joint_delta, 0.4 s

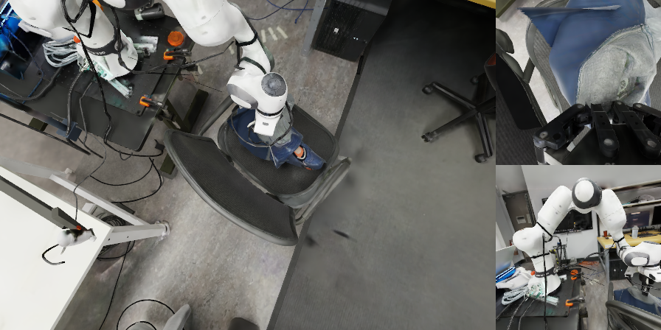R joints 4 49 -5 -108 6 156 32, 605 -12 -54, -1 -1 -100, 59 81 -1, 14. Camera 680 -360 930, -8 19 -98, 93 38 -1

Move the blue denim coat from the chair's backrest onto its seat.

R489504513495501494485486
